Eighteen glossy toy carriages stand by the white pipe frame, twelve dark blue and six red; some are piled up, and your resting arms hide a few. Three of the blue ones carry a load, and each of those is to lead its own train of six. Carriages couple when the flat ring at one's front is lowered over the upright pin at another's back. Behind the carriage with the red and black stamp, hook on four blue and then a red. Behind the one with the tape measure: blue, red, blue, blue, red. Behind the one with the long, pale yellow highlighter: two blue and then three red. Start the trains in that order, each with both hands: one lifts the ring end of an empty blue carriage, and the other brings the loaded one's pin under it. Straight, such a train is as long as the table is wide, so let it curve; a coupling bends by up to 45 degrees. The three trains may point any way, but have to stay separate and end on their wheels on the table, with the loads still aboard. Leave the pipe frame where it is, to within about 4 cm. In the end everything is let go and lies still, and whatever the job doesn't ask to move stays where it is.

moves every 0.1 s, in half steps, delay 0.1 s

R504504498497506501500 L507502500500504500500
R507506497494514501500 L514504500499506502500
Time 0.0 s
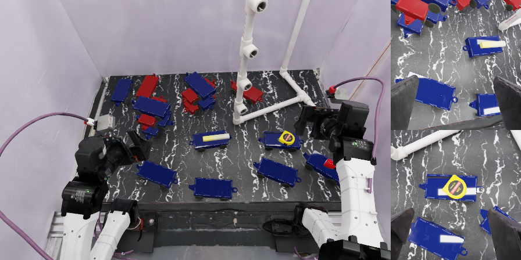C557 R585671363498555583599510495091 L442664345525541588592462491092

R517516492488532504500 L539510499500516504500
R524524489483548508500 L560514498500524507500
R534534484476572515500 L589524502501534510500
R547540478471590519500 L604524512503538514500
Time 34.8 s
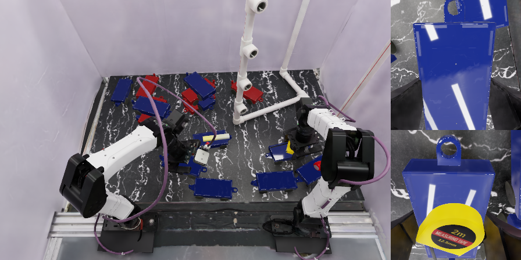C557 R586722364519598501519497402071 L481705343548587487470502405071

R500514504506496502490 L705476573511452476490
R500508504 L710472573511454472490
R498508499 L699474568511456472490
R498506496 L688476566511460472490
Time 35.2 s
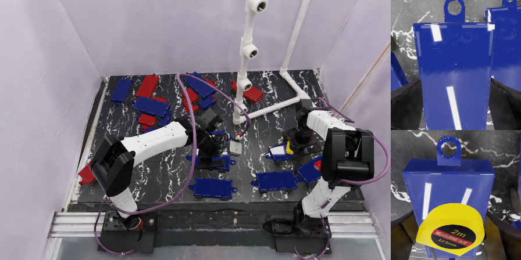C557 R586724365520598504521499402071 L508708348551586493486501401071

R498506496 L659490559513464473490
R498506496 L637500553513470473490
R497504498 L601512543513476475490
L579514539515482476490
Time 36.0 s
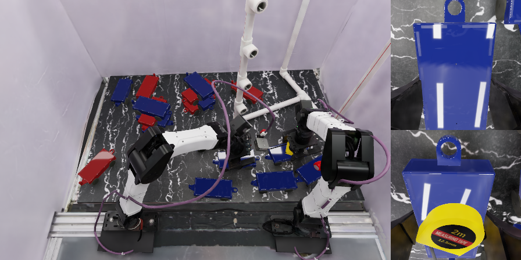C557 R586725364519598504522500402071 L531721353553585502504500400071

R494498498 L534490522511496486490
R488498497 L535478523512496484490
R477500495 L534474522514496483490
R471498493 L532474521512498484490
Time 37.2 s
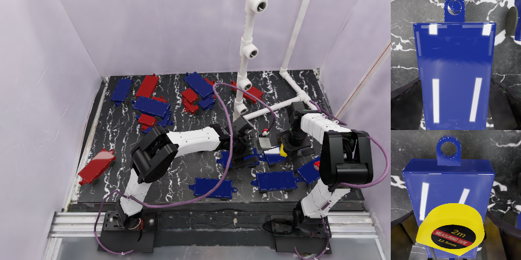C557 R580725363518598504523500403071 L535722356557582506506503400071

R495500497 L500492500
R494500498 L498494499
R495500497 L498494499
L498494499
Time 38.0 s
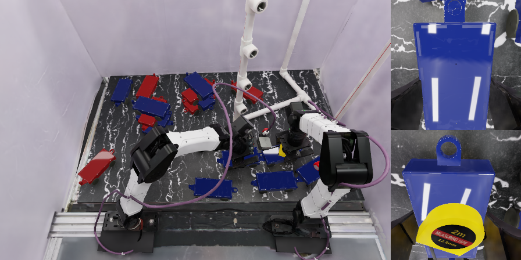C557 R578725363518598504521500402071 L535722356557582507506504400071

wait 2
L497504498
L497504498
L497504498
L497504498
L497504498
L497504498
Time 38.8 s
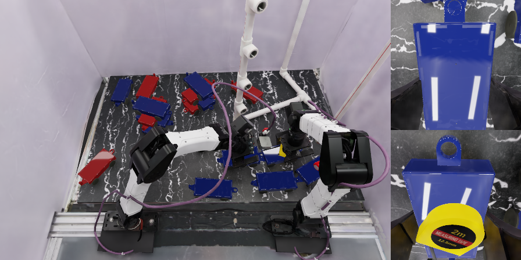C557 R579725363519598504521500402071 L535721356558581507506504400071

L498502499
hold
hold
hold
hold
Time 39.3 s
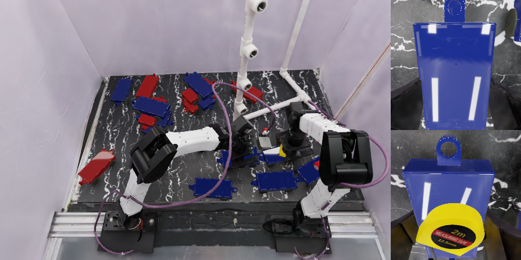C557 R579725363519598504521500402071 L535721356557582507506504400071

hold
L500506500500500504490
L498514499499500509490
L498520499498500511490
L502526501496500509490
L506528502497502508490
L506534502497502508490
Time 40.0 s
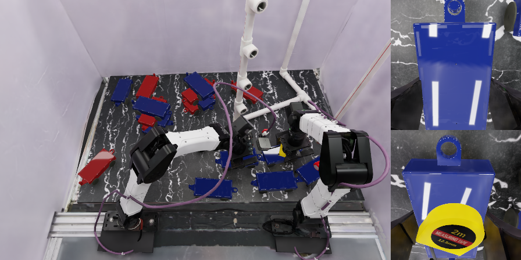C557 R579725363519598504521500402071 L533722355555584506506503400071

L504534500497502508490
L506528502
L508522503
L509518504
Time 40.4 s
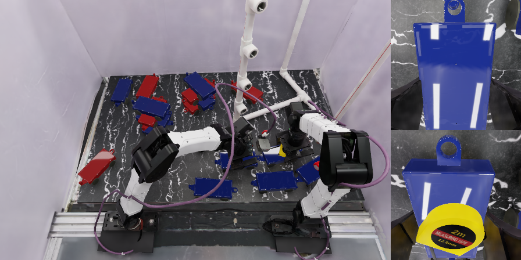C557 R579725363519598504521500402071 L533724355553585505506502400071

L509518504
L508520505
L507518504
L502516501
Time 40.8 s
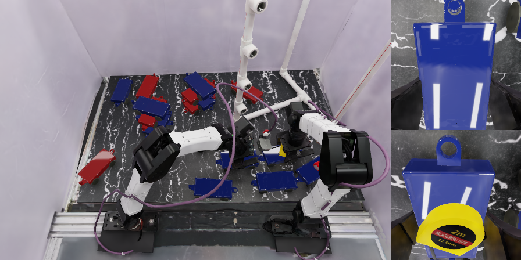C557 R579725363520598504521500402071 L534724356553585505506502400071

L498512499
L498504499
hold
hold
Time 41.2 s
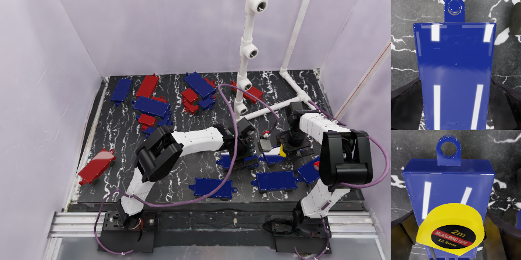C557 R579725363519598504521499402071 L534726355552585505506502400071

R497502501501500503522 L497500501500500500523
R497502501501500503522 L497500501500500500523
R498502499501500503519 L497500501500500500520
R498502499
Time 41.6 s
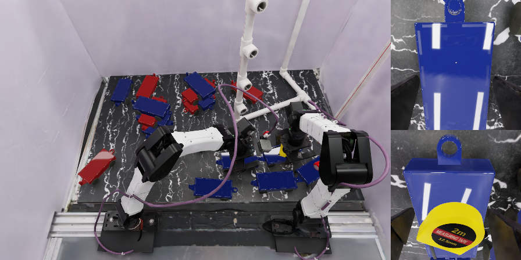C557 R579725363519598504521499402091 L534726355552585505506502400091

hold
hold
hold
hold
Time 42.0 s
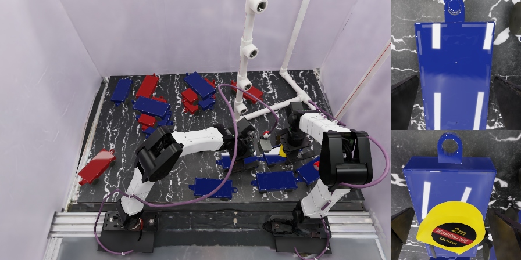C557 R579725363518598504522500402091 L534726355552585505506502400092

hold
hold
hold
hold
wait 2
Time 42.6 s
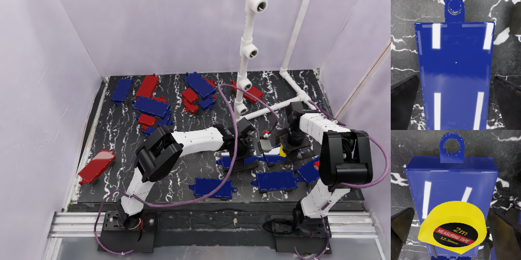C557 R578725363518598504522500402091 L534726355552585505506502400092

hold
L501488498502500497500
R500502496 L503474499503500495500
R501488498504500498500 L506446502506500487500
R502476501508500498500 L512414508509500482500
R501452506516500498500 L511394509510498480500
R502430508524502499500 L512384510510498480500
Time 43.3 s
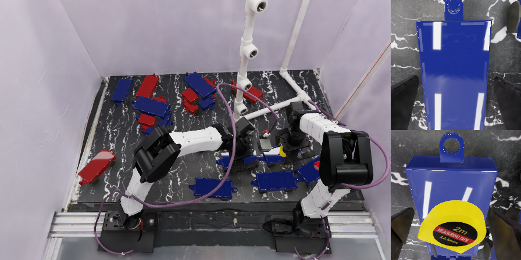C557 R578724363518598506522502402091 L534722355554584506506503400092

R494420501520496499500 L494378517507494485500
R489420491511490498500 L477372528505490489500
R461428468499468497500 L442368558503480488500
R433428457494444494500 L408366584504470486500
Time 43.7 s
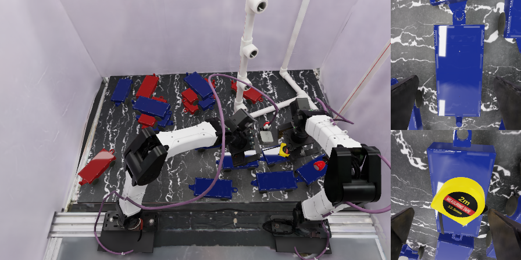C557 R578714364518597516523512403091 L533709357558581509507506400092

R397426441494416491500 L377386602504462483500
R381426430495400490500 L365406606503458481500
R379434429493392488500 L361432601502458482500
R383440434494388487500 L362454597499460483500
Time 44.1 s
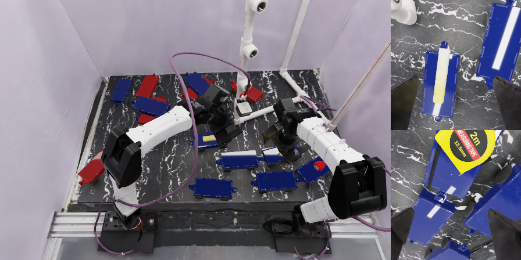C557 R562705355514597520560508420091 L514692375560575526529510405092

R395450456494388487500 L370460599500460481500
R400456474496386488500 L371460600503460481500
R409468501494386487500 L372452603506460480500
R411480516493384486500 L377444606511462479500
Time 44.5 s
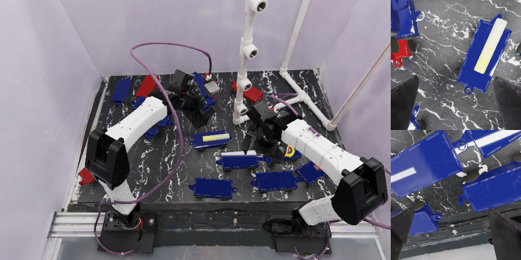C557 R544699348506597524594503465091 L490688392555573541551509415092

R415488533493382486500 L376440611514462478500
R416490541493380488500 L379432617517462478500
R420490553495378490500 L379428625521462478500
R422494562496376488500 L379436629523462479500
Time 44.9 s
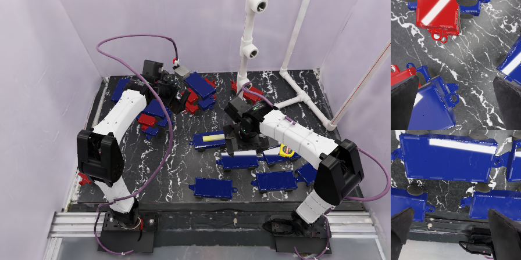C557 R531698353499598521598496519091 L467683407547569555570508429092

R424498570497374486500 L375460629519462481500
R426500574500372486500 L371474626518462483500
R428502575500372486500 L367478629521464482500
R430502576501372487500 L366480628524464485500
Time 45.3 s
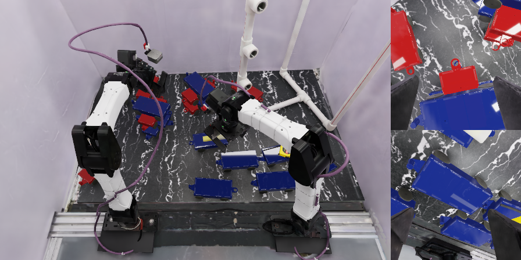C557 R520700365495598518572491569091 L444679424536562569585508448092

R434502569501380487500 L362488625527468484500
R438504563503388488500 L361498624529468485500
R448504547502402489500 L360514622529472488500
R453506539501414491500 L358524618531474489500
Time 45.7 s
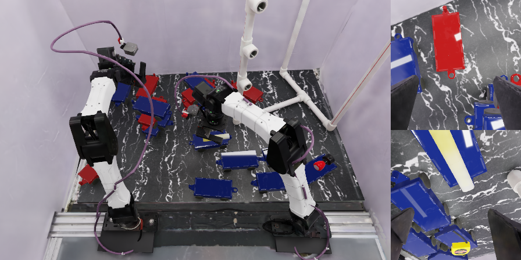C557 R511702377492598516525487596091 L421683440524556579594507466092

R461512527500432496500 L369532611531478492500
R466518519499448497500 L376536604531480492500
R477532506495466497500 L404538586530484493500
R478540500493478496500 L428538575529488495500
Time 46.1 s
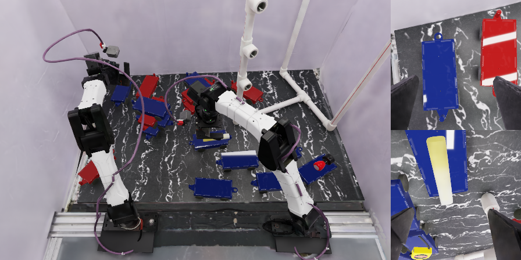C557 R507704382492599513495486599091 L399695453514551585598506480092

R479540499492486497500 L460534555525494497500
R481534497494492498500 L479530544523498498500
R479518499496494502500 L492534531514500497500
R479508499498496503500 L496546521508502495500
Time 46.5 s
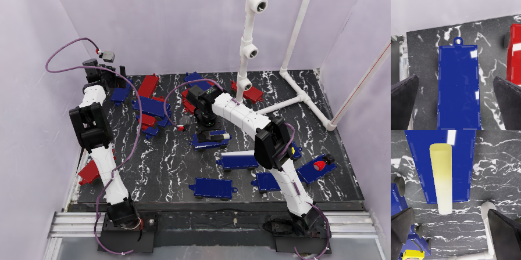C557 R508710382495599509488490599091 L392704459510545589599507485092

R479502499500496504500 L497548515502502494500
R479502499500496504500 L498546511500502493500
R478500498500496504500 L499530509
R478502498500496504500 L499512509505502496500
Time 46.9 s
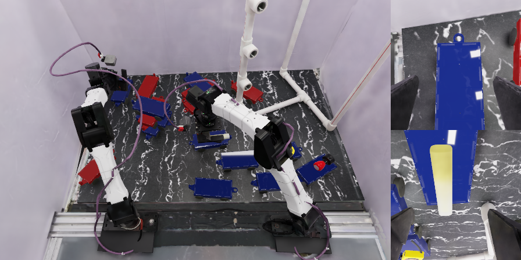C557 R507711382495600509488491599091 L392710460510546588599506485092

R481500497 L499502509507500497500
R487500499 L499500509507500497500
R493498500 L499502509505500496500
R498498503 L499502509505500496500
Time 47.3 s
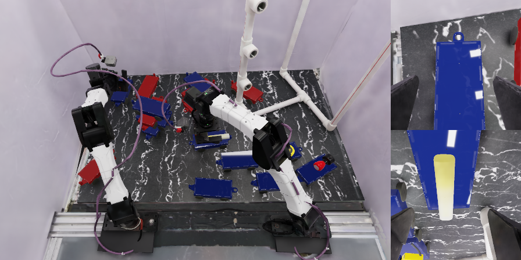C557 R505711381494599508486491599091 L392711460510546588599506485092

L500502507505502496500
L498504506
L499504502
L497504501
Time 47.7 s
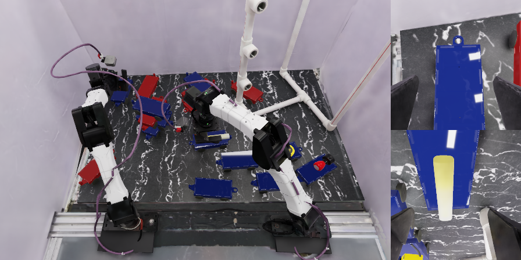C557 R505711381493599508486491599091 L392711461511544589599505485092

hold
hold
hold
hold
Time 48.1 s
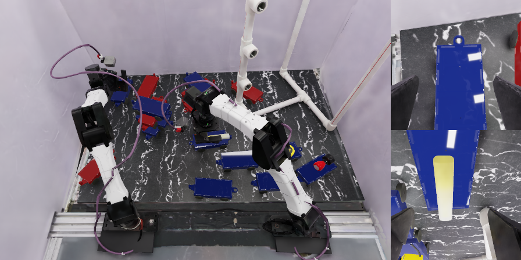C557 R505711381493599508486491599091 L392711461512544589599504485092

R502512501498502499500 L504510500497500501500
R503524502497502498500 L507522500496500500500
R503540502493502496500 L509538501494500498500
R504554500490502494500 L510548499492500497500
R506560499489500491500 L508552498491500496500
R507558497491500492500 L507550497491500496500
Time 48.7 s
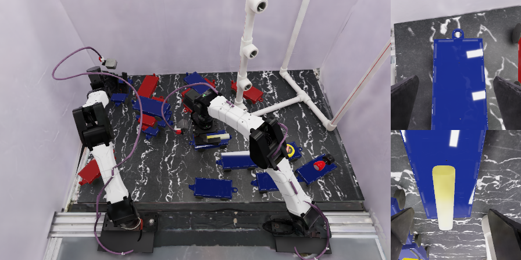C557 R505717381496600505486494599091 L392717461512546588599503485092

R504546498493500493500 L507540497492500497500
R506534499495502497500 L508532498
R506524499 L507518500
R507518500 L507510500
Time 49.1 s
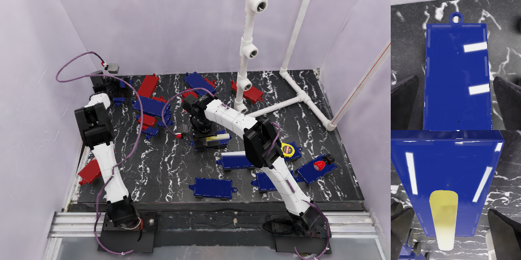C557 R505724381499600502486498599091 L392724460513550586599501485092

R507512497 L507504500
R508510495 L507504500
R510510492495500497500 L508506498
R511510490495500497500 L507506497
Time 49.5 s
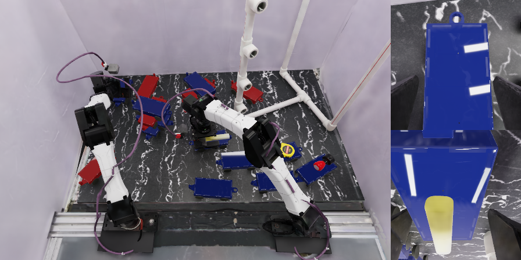C557 R504725382498600503486497599091 L392724460513549586599501485092

R511510490494500494500 L507506497
R511510490496502495500 L506504499
R511508490496502495500
R510504492
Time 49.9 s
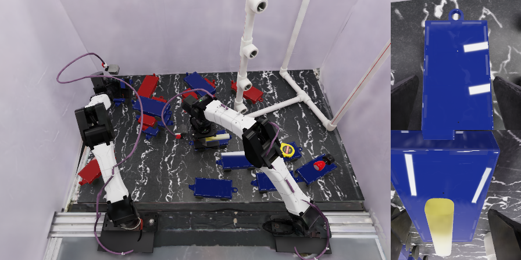C557 R504725382498600502485498599091 L392725460513550586599501485092

R510504492
R510504492
R510504492
R506500494
R503496499
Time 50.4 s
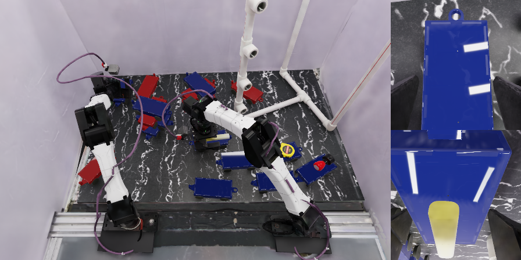C557 R505727381500600500485500599091 L392725460513550586599501485092

R499494502
R501494503
R498494503
R498494503
R498494503
R498494503
R500494504
R498494503
R498494503
R498494503
R498496503
R498496503
R498496503501500503487
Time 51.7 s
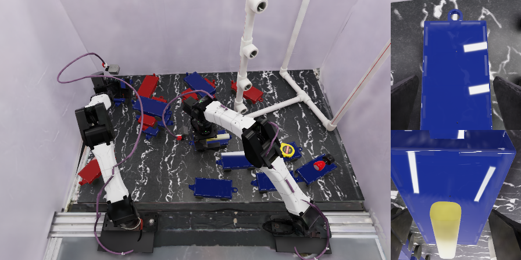C557 R505727380500600500486500599091 L393725460513550586599501485092

R498496503501500503487
R499496502499500502490
R499494502
R499496502
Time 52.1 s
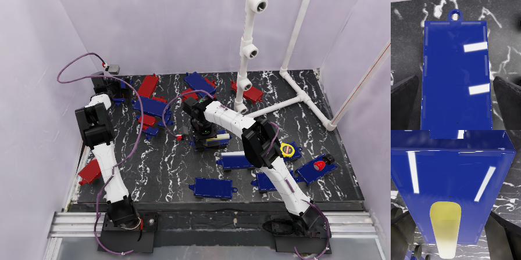C557 R505726381500600500486500599079 L393725460513550586599501485092

hold
hold
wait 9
R498502499500498500493
R500502500500498500493
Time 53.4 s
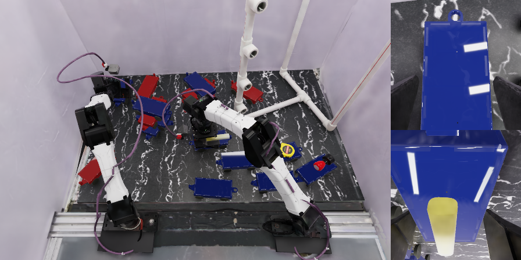C557 R505726381499600501486499599078 L393725460513550586599501485092

R500502500500498500495
hold
hold
hold
R501502498500500500486 L500500500497500501467
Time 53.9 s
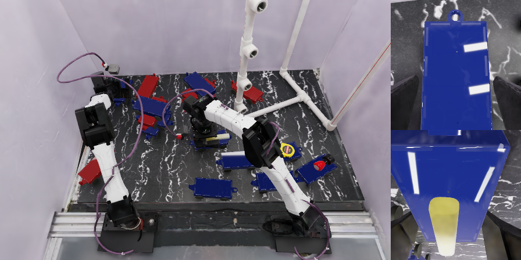C557 R505726381500600500486500599072 L393725460513550586599501485092

R501502498500500500486 L500500500497500501467
R501502498501500498488 L498500499497500501475
R501502498501500498488 L501504498500500500489
R501502498501500498488 L500504500500500500489
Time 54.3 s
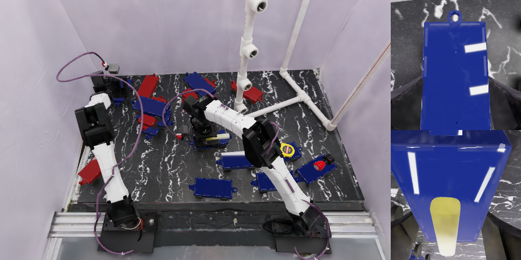C557 R505726381500600500486500599071 L393725460513551585599500485071

L500504500500500500489
R503502502
hold
R503494499
R503484499
R503462499 L500488500503500502490
R504438500 L501474503506500502490
R504416498500504500490 L500444504509500504490
R505400496502508501490 L498414506516500505490
R512406484500518500490 L497390508518500505490
